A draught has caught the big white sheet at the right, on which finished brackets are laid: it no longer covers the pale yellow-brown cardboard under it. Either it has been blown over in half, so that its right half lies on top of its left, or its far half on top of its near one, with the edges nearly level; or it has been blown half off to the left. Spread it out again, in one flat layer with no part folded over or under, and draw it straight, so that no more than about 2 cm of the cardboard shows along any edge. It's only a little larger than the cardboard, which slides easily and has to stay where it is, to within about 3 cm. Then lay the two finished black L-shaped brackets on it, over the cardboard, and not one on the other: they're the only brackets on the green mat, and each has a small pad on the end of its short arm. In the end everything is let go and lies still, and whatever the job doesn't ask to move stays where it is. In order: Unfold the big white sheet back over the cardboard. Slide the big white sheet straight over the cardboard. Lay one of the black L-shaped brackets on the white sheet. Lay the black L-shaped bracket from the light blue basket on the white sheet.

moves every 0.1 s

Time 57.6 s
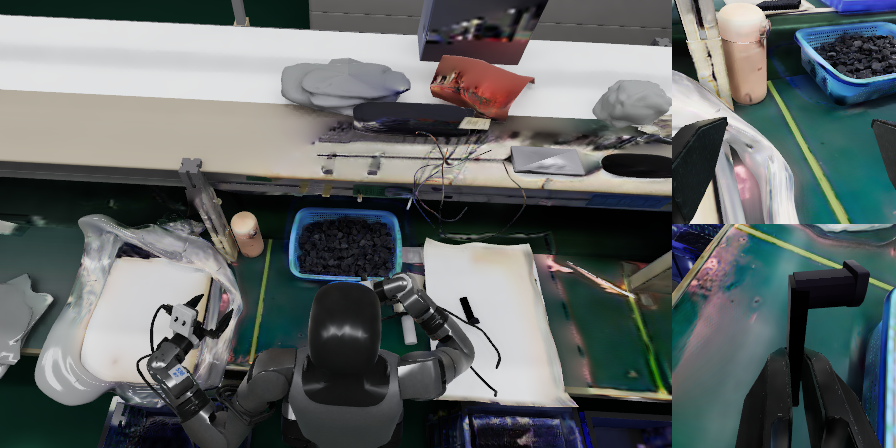C559 R506738334419558491476480595007e571722303 L432724331543526586590493457082e444724261

R533490502512507497495
R534492503513507496495
R536494504513507495495
R537495505513507495495
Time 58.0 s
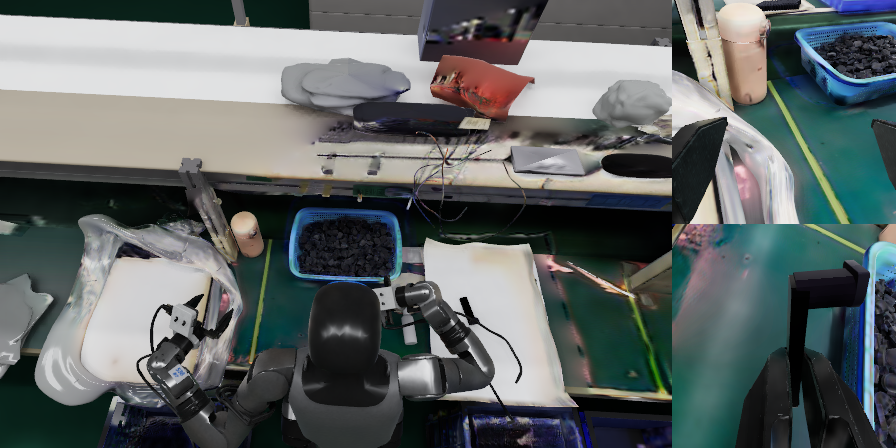C559 R517738335422563505482471594007e578719295 L432724331543526586590493457082e444724261

R537495506514507495495
R539496506515508494495
R539496506514508493495
R540496504514508493495
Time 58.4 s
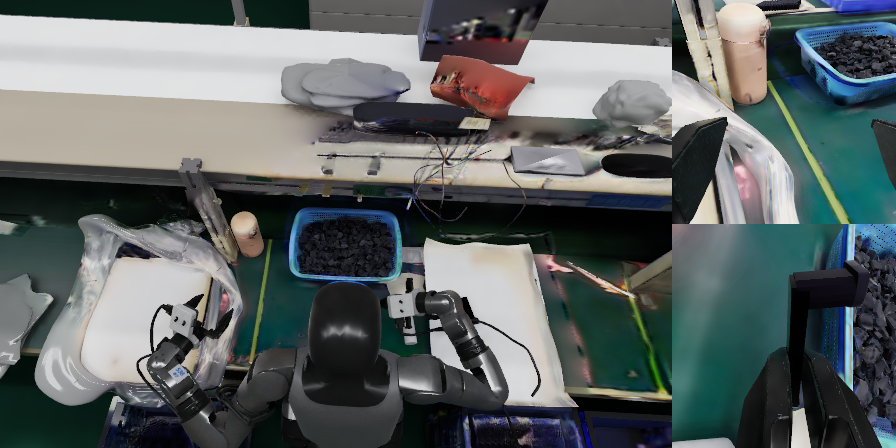C559 R532738336428565523490457590007e581715283 L432724331543526586590493457082e444724261

R541497502515508493495
R538497501514508493495
R538496498510505490495
R539498493505502487494
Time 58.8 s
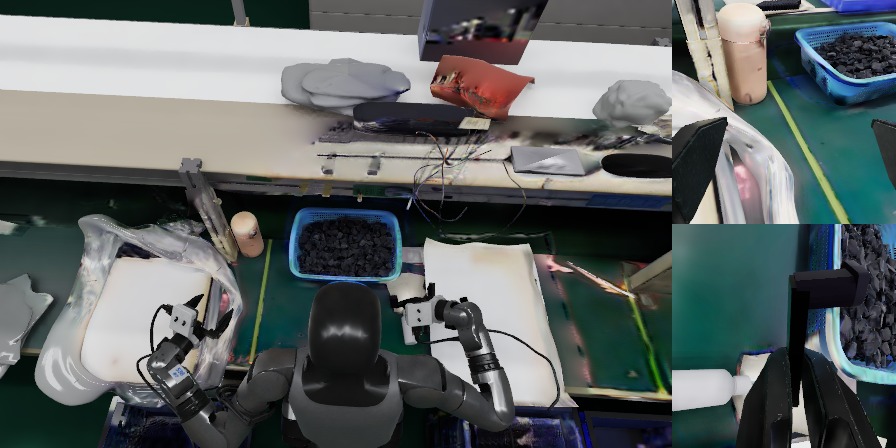C559 R544738336435567537494447584007e581714274 L432724331543526586590493457082e444724261

R534499492502501488494
R533500489498500487495
R536501484495499485495
R531501485495498486494
